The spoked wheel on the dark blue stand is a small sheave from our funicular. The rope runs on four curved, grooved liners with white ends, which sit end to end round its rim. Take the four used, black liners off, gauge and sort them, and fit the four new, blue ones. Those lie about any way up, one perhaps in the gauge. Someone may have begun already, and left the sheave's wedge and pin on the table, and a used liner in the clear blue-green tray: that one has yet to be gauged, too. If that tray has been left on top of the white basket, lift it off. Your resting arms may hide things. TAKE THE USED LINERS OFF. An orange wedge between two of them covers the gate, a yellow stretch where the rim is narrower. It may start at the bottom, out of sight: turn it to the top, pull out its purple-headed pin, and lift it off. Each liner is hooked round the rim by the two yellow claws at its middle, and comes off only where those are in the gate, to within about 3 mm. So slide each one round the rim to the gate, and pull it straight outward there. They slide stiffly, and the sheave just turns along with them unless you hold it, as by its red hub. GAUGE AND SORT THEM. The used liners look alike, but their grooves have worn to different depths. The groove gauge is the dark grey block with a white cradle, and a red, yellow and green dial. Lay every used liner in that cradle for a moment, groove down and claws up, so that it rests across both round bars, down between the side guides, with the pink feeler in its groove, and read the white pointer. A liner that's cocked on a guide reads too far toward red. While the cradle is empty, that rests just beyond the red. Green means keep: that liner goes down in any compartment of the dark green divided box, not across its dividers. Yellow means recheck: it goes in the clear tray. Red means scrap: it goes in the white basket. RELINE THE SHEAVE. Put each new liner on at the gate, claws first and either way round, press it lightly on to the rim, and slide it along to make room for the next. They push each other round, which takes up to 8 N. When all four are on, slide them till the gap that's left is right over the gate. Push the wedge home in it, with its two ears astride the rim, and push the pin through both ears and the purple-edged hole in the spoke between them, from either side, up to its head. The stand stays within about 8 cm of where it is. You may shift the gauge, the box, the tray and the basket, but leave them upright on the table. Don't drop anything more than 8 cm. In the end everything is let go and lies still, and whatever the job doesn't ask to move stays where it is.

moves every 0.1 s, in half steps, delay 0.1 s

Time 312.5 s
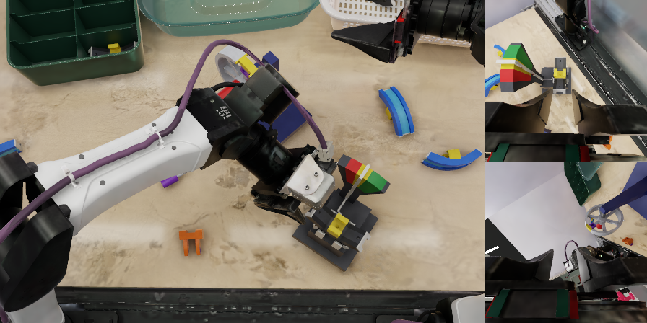C571 R531633352414529541507588454054 L528681298571549450442503419042

L528534500
L523536497
L520528493
L516526488
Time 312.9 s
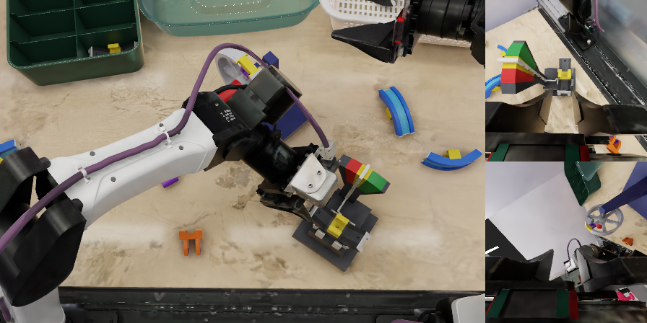C571 R531633352414529541507588454054 L530683300573548451443504418042

L513526485495504501500
L511530481495504501500
L512528484495504501500
L509524484495504501500
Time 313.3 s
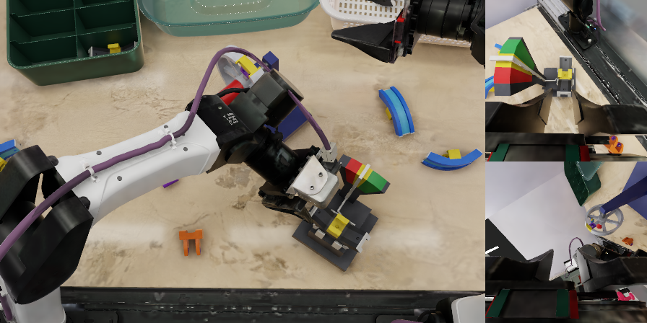C571 R531633352414529541507588454054 L531686299573548451443503418042

L509522484495504501500
L509520484
L509518484
L509516484
